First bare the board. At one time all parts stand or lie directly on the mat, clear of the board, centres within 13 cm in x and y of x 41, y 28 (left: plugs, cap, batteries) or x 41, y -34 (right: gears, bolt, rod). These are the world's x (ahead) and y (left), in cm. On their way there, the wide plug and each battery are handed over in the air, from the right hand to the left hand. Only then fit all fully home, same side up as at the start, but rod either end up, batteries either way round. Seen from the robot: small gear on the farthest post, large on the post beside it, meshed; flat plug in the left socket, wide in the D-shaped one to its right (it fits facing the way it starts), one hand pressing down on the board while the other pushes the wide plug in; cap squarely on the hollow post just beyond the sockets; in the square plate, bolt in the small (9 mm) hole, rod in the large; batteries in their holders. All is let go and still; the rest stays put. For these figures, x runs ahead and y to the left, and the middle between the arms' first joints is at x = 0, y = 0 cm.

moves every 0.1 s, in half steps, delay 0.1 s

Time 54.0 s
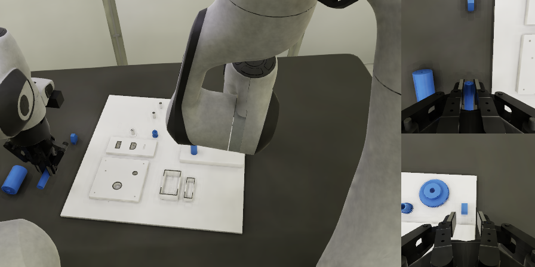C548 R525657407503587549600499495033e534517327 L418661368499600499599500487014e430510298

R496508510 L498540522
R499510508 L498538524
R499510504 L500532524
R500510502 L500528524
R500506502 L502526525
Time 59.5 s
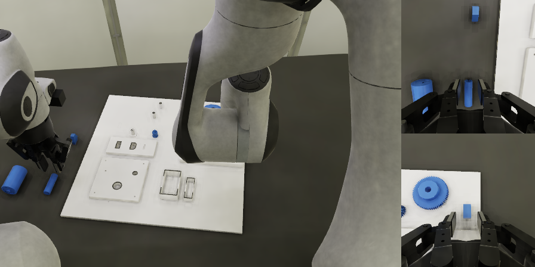C548 R524665409504586550600499494033e530523335 L418663372500600500600500490027e428511302

R501498496 L500492490
R501498496 L501498496
R501498496
R501498496 L502504502
R501498496 L499504504
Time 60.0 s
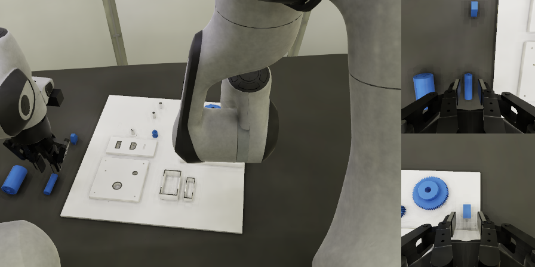C548 R524665409504586550600499494033e530523335 L417661370500600500599500490027e429510299

R501498496 L499504504
L499504504
L499504504
L499504504
L499504504
L499504504
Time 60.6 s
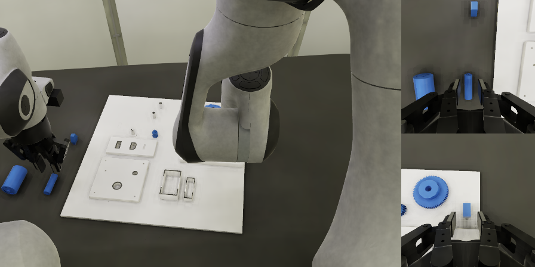C548 R524665408503587550600500494033e530523334 L417661370500600500599500490027e429510299

L499504504
L499504504
L499502504
L499502504
hold
hold
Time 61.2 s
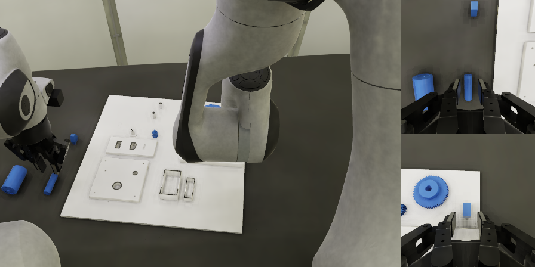C548 R524665408503587550600500494033e530523334 L418661371500600500599500490027e429510300

hold
hold
hold
R500500500500500500467 L504478503500498500500
R500500500500500500467 L507458505498496498500
R500500500500500500471 L528440517493486495500
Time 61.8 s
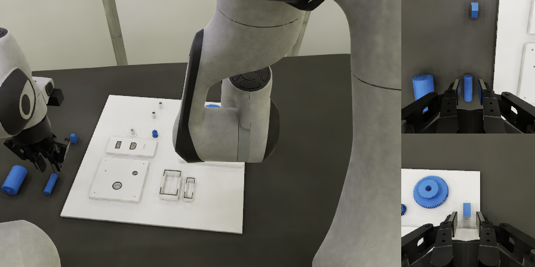C548 R524665408503587550600500494025e530523334 L418661371500600500600500491027e429510300

R500500500500500500481 L548426526487478494500
R500500500500500500488 L551432525487480494500
R500500500500500500489 L564440531483472493500
R500500500500500500489 L574452533479464490500
R500482500 L581458538476458488500
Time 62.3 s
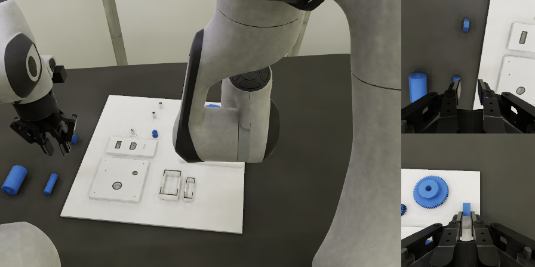C548 R524665408503587550600500494012e531522334 L424652377506600493600494504027e432509297

R500464500 L586462545476454488500
R498434500500494500490 L581468546476456488500
R492410497502488500490 L577474546476458488500
R487412492502488500490 L563482537477466490500
R478420486500476502490 L564482539477464490500
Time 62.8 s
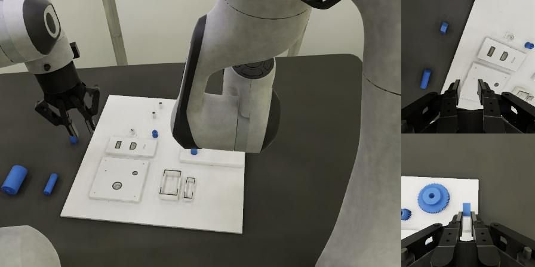C548 R524658410503586550600500496012e533519329 L438644384518597483595488530027e432511301

R471434481498462500490 L572478543476460488500
R471452481498454500490 L581472548474456487500
R472466483500450500490 L585468551472456487500
R478478484500450500490 L586468553470456487504
R479484482500452500490 L586468553470454487500
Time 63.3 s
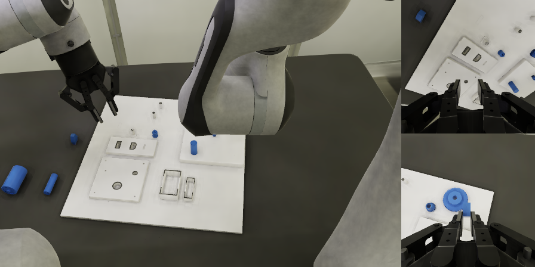C548 R518648409489586549598500522012e543512320 L451640392531592477582486555028e431514309

R476486484498452500490 L586468553470454487500
R472484487500452500490 L586468553470454487500
R469482493500452500490 L586468553470456487500
R465482500500450500490 L584466553470456487500
R462482506500448500490e550518549 L587470551470456487500
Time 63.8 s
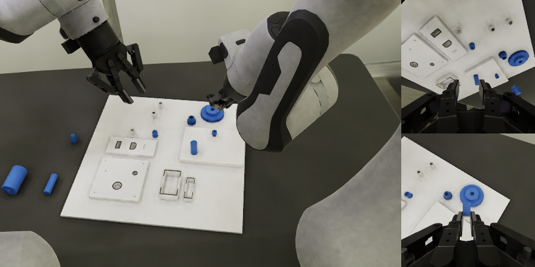C548 R514646405475587543586500550012e554511321 L466634402548584474562489578031e430518317

R460484511500446500490e540526566 L589472550470456487500
R467492515500456500490e525528567 L567480534477468490500
R467498517498456500490e512532575 L566498519481476493500
R467502517498456502490e503534578 L561512508485482495500
R465504516495458503490e497534575 L562518503486484498500
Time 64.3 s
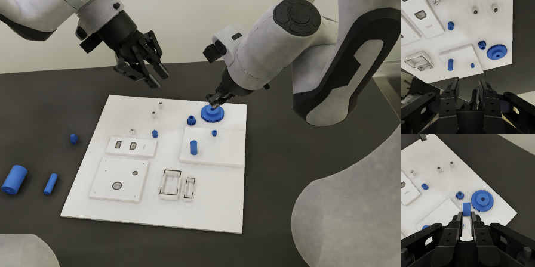C548 R510642404467587538572497569012e558512324 L479631410560576476542496591031e431522322

R466508519495468505490 L552518503490488498500
R459508515495472507490 L542520501494490501500
R454508508495472507490 L532518501496494501500
R453506502493472507490 L527518498497494504500
R457504503495474505490 L523516498
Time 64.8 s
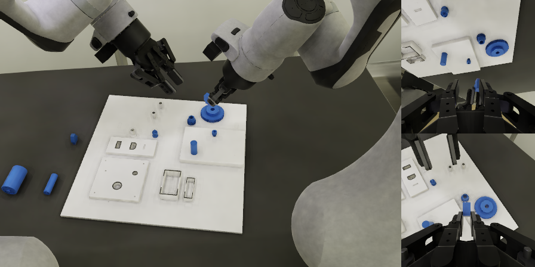C548 R509641405461587531558497582012e559515331 L487635410563573475538499593031e432524325

R463504504495480505490 L521512497
R461502503495478505490 L517506497
R462502500495474505490 L513502496
R460500499495470505490 L509500497
R461502502495474505490 L509498497
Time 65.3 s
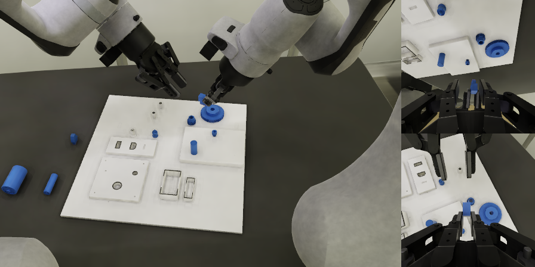C548 R506641405458587525546497589012e557517334 L489637410563573475537499593031e432525326

R465504502493478505490 L507498497
R469506501493486505490e500522535 L505498495
R473506502493490505490e501518529 L501498494
R474506500495494505490 L497498495
R475504502495496507490 L495498495
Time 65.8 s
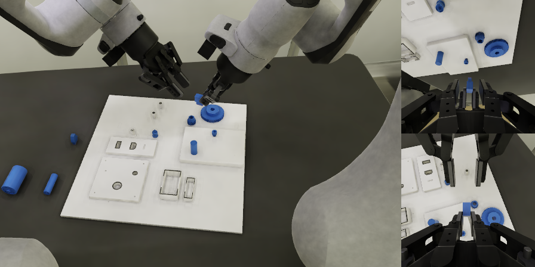C548 R504640405456587521537497593012e557519337 L490637410563574476535500593031e433525326

R478504500495496507490 L495498495
R482504501495498505490 L495498495
R486504502 L494496497
R492502501 L494498497
R496498499 L496498499
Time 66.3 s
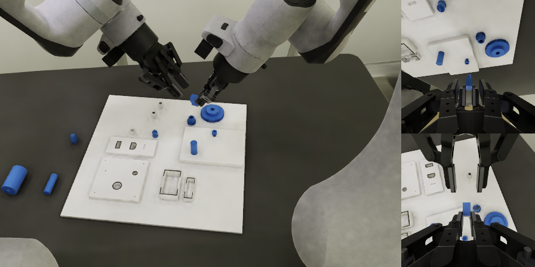C548 R501641405454587518536500593012e557520339 L490637409563574476535500594031e433525326

L496500499
R502496498 L496502499
L496502501
hold
hold
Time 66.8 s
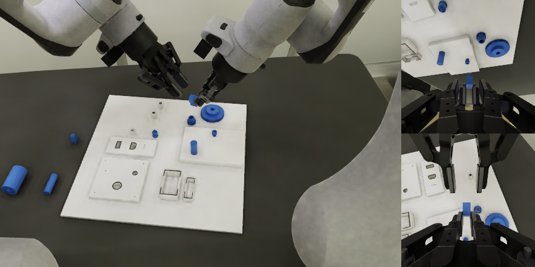C548 R501641405453587517536501593012e557520340 L490637409563574476535500594031e433524326

hold
hold
hold
hold
hold
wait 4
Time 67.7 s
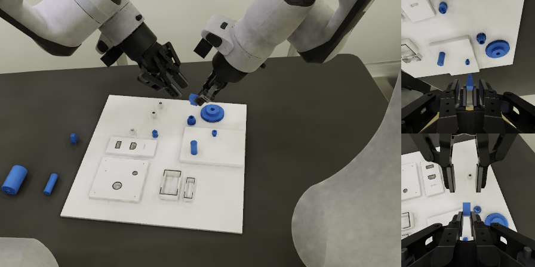C548 R501641405453587518536500593012e557520340 L490637409562574476535500594031e433524326

hold
hold
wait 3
L509506497502502502500
L513512494
L515512496
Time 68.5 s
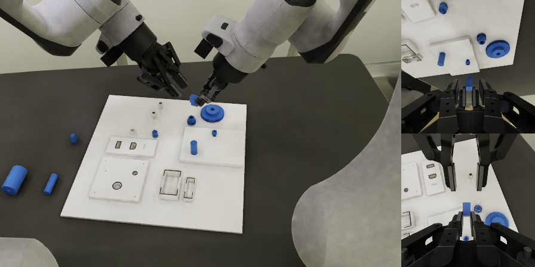C548 R501641405453587518536500593012e557520339 L490637409562575476536500593031e433524326

L517516495503500505500
L515520494503498507500
L515524494503498507500
L514524492501498508500
L514524492501498508500
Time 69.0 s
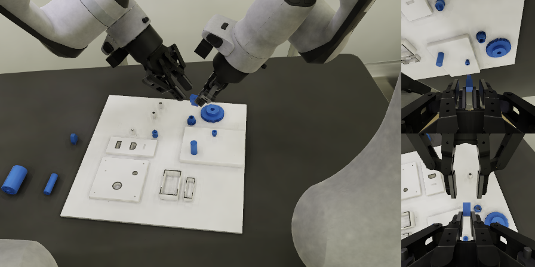C548 R501641405454587518536500593012e557520339 L492639408560576476537500593031e434524326

L514524492501496508500
L511520496501496506500
L507516495501496504500
L502512498499496504500
L500510498499496504500
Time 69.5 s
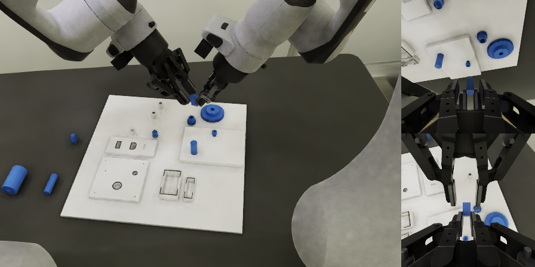C548 R501641405454587518536500593012e557520339 L494641407558578476538499593031e435524326

L500510498
L502510498
L502508498
L502506498
hold
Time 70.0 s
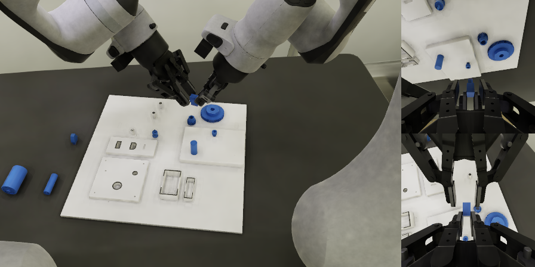C548 R501641405454587518536500593012e557520339 L494642407558578477537500593031e436524326

hold
hold
hold
L500498500500500500469
L500498500500500500469
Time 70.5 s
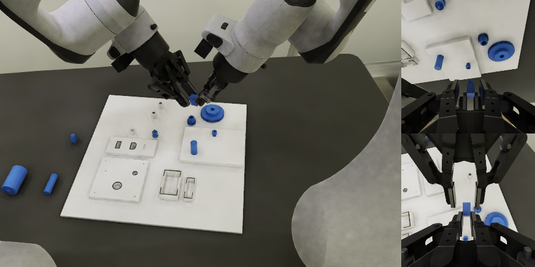C548 R501641405454587518536500593012e557520339 L494642407557579477536500593029e436524326

L500498500500500500473
L500500500500500500483
L500498498498500498489
L500498498498500498489
L500498498498500498489
hold
R500500502500500500519
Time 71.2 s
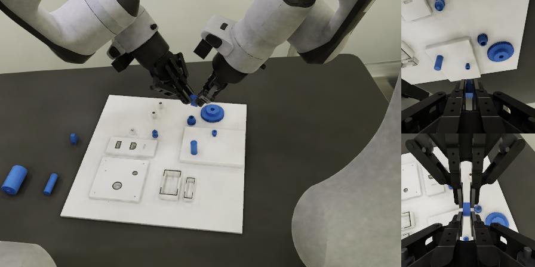C548 R501641405454587518536500593012e557520339 L494642407557579478536500593011e436524326

R500500502500500500519
R500500502500500500518
R500500502500500500509
R508484499
R517468495
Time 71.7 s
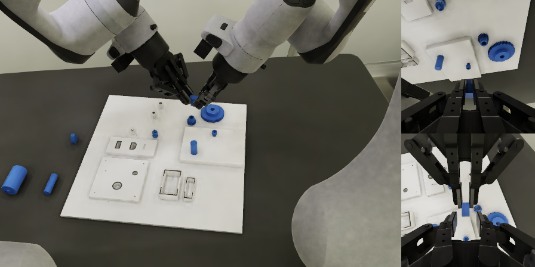C548 R501641405454587518536500593030e557520339 L494642407557579477536501593011e436524326

R528444489
R540424480498502500500e519468446
R538438478492516497500 L496500501500502500490
R532460479487530492500 L488500500500506500490
R521490481484540489500 L460504497500518500490
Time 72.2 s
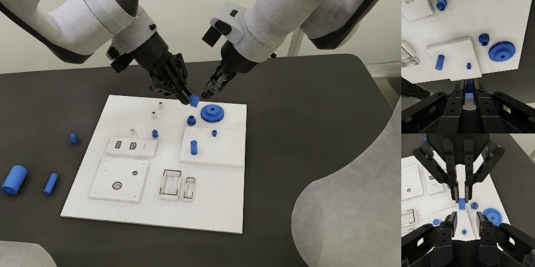C548 R506633405455587520540500591030e558517334 L494642407558578477536501593011e435524326

R509512481480544488500 L432506494500530498490
R502524486482544489500 L408510494502538500490
R501526494484542489500 L395514498502542500490
R504520499488534490500 L407514500502538500490
R508520503488534490500 L411516501502540500490
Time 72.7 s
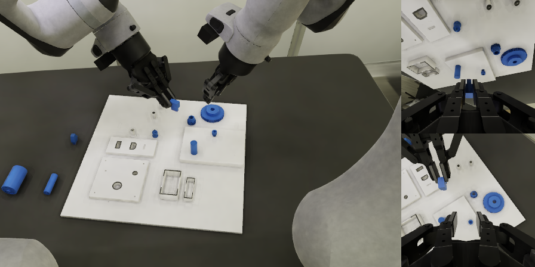C548 R507635401465591520563507578030e554515331 L481642404554577467551501586011e432526327

R507522505488536490500 L413516499500542500490
R507522507487532492500 L421514499500540500490
R505526507485534491500 L415514500500542500490
R505530507485534491500 L409516501502544500490
R507530505486532489500e448520520 L415514502502540502490
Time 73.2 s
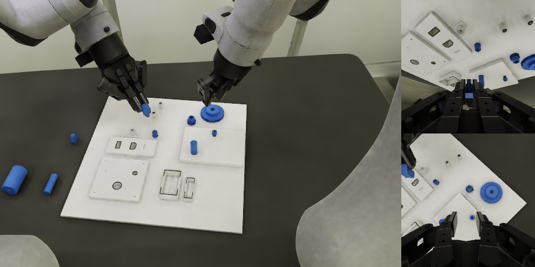C548 R508637401473594520578509562030e549516331 L466644402546576454569501572011e428529331

R506530503484532489500e442522519 L411514501502540502490
R504530501482534489500 L407514500500542500490
R500528500483532491500 L413514501500540500490
R502528500481532491500 L408514503500540500490
R506530499482534489500 L404516502500542500490
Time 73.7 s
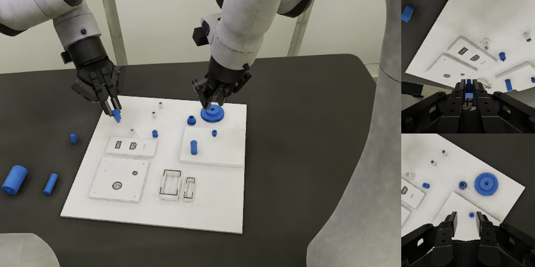C548 R508641401481596519589509545030e542518332 L450646399535576445584501554011e425533334

R510528500482532489500e473526530 L411514501500540502490
R508530499486534489500 L409512501500542502490
R506522499489524492500 L434510505500530502490
R506516499491514492500 L458506507502520502490
R508508501493506493500 L478504510502512502490
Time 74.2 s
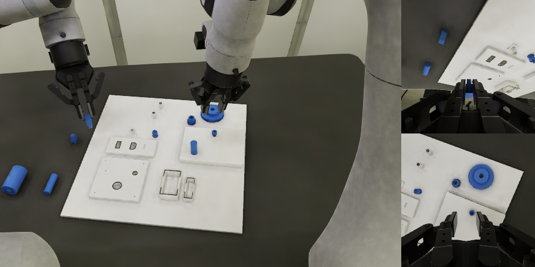C548 R508645401486598516596509527030e538520335 L435648398524575438593500537011e423536336

R510504502495504493500 L486502510502510502490
R510502502495504493500 L488500508502508502490
R506504501495502495500 L488500508501508504490
R502504500 L490502509499506504490
R502506498 L495502505
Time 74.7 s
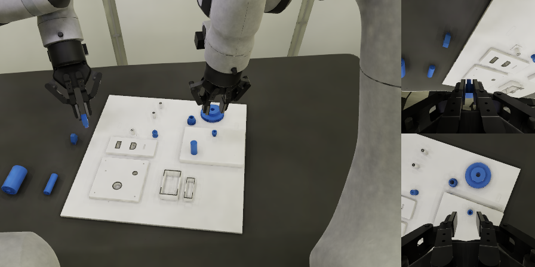C548 R509646402488598515597508524030e537521336 L434648398522575438594500533011e423536336

R503504496 L499502504
R503500494
R503498494
R505496495
R507496497
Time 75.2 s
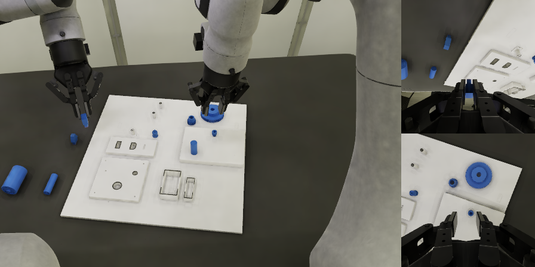C548 R508647402489598514597508524030e536522337 L433648399520575437595501532011e423537337

R509496497
R509496497
R509496497
R507496497
R505496497
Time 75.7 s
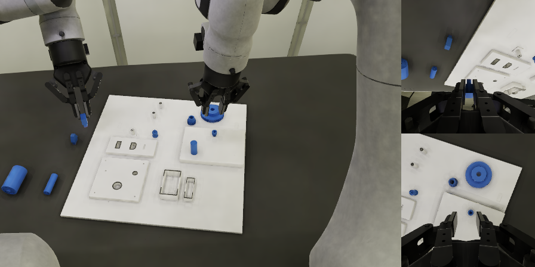C548 R509647401489598514597508524030e536522337 L433648399520575437595501532011e423538337

R504496499
R504496499
R504496499
R504496499
R504498499
R504500499
R504502499
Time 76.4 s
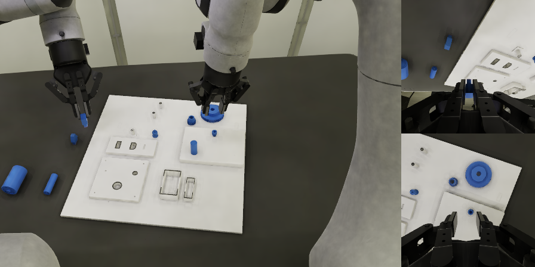C548 R509646401489598513597508524030e536522336 L433648399520575437595501532011e423538337

R504502499
R504502499
R502502500e500500498
R494502501502498502500e500498498
R483500503503498505500e502498498
R468500507507498509500e503496496
R452498510509500516500e505494495
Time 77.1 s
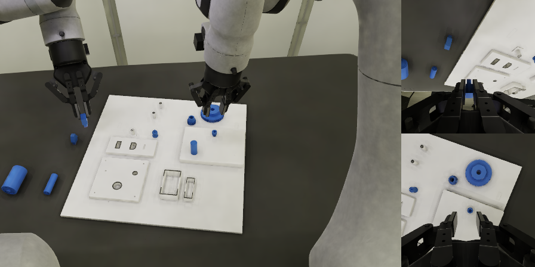C548 R509646400489599513596507526030e537522336 L433648399520575437595501532011e423538337

R435494515513502520500e505494493
R415492522515508529500e508492491
R396486527517512533500e508490489
R389482534520514536500e510490490
R387476542522516536500e510490488
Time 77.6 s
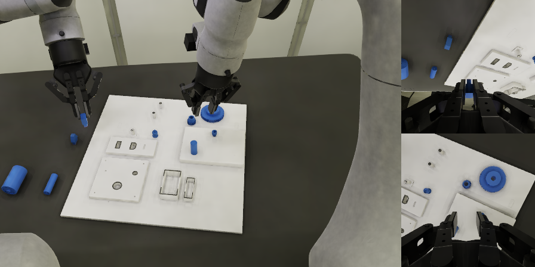C548 R501646401482597516594512533030e537521335 L433648399520575437595501532011e423537337

R390470548524518537500e513488486
R397464558527520535500e515488486
R408460565529524531500e515486484
R419454573530526527500e515486482
R434450580529530521500e515486482
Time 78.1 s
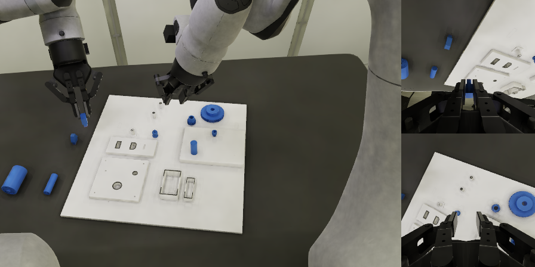C548 R484641406466590528591524535030e538519334 L433648399520575437595501532011e423537337

R449448587530532517500e516486480
R460446591528536513500e516486480
R474448593525538510500e514484478
R495454588522542504500e514484478
R516462584516542499500e514484476
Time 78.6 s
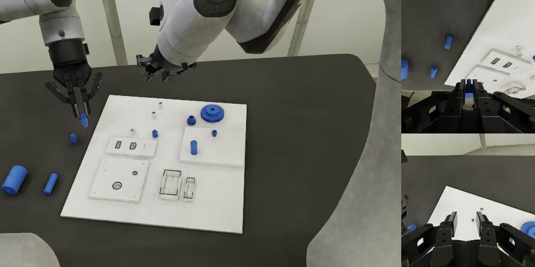C548 R475633418463581546592525530030e541517331 L433648399520575437595501532011e423537337

R538470575511544494500e514484476
R556476566506544489500e515484474
R570484556500546486500e515484474
R578492544494544485500e515484474
R586502529487542484500e514486476
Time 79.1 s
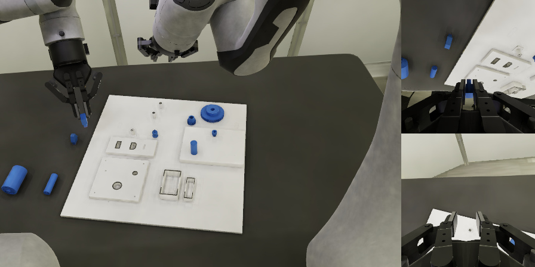C548 R479629430477578558597516517030e543515328 L433648399520575437595501532011e423537337

R593512514481540483500e514486476
R596520498474540483500e514486476
R594526482470536485500e514488476
R591530467466534488500e512488476
R585534454463530490500e512488476
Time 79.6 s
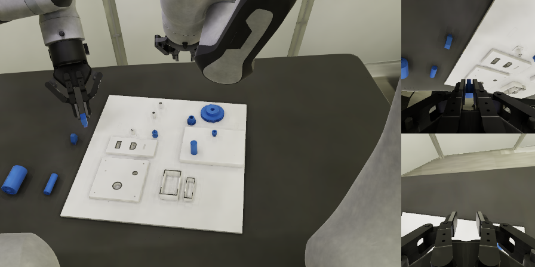C548 R493631431496585552600503502030e545513324 L433648399520575437595501532011e423537337

R579538440459528493500e512488476
R569538431458526497500e512490478
R560538423457524501500e512490478
R550536419457520503500e510492479
R541534416456518507500e509492481
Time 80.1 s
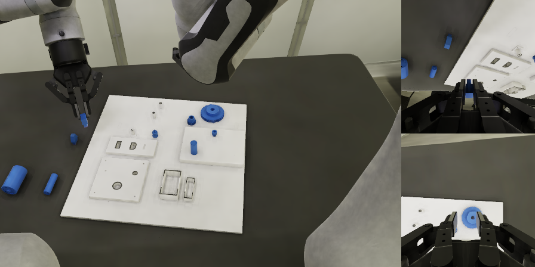C548 R504638422507594534600495496030e546512321 L433648399520575437595501532011e423537337

R533530416458518509500e509492481
R522528419460516511500e507494483
R515524423463516512500e507494485
R508520428467516515500e506494487
R503516434469516515500e506496489
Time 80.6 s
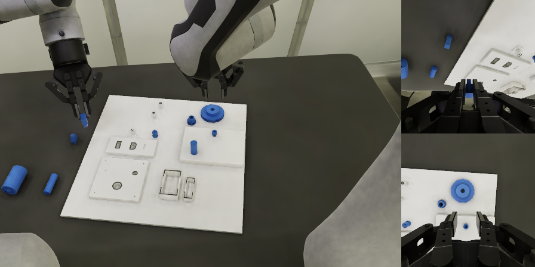C548 R509643410506599515600494496030e547511318 L433648399520575437595501532011e423537337

R500512441473516514500e506496489
R498510451476514512500e504496490
R497506461480516511500e503498492
R495504469484516511500e503498494
R494504475486516510500
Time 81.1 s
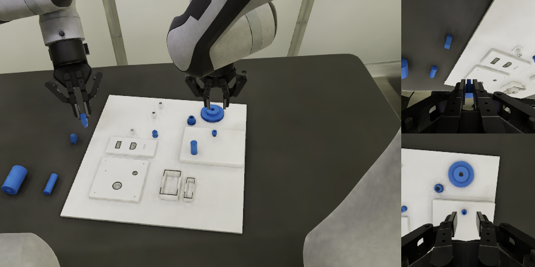C548 R510644404504600506600496497030e548510317 L433648399520575437595501532011e423537337

R494502477488516510500
R494502479488516510500
R493502481488516510500
R495502483490516510500
R494502489492514509500
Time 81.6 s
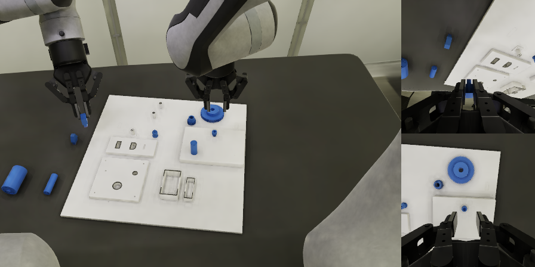C548 R510645402503600503600497496030e548510317 L433648399520575437595501532011e423537337

R495500493495512507500
R496500497497510506500
R496500499498506502500
hold
hold
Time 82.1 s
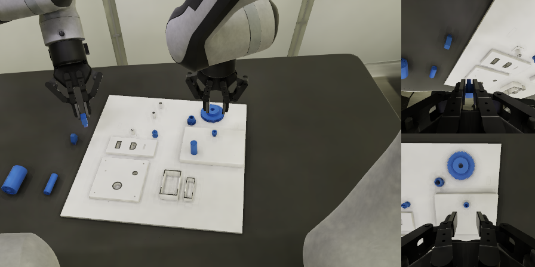C548 R510645401500600500600500490030e548510317 L433648399520575437595501532011e423537337

hold
hold
R497518504 L482502497500508500490
R497536504 L464504496500514498490
R497554504 L435508491500526500490
R495570505 L409512488498536502490
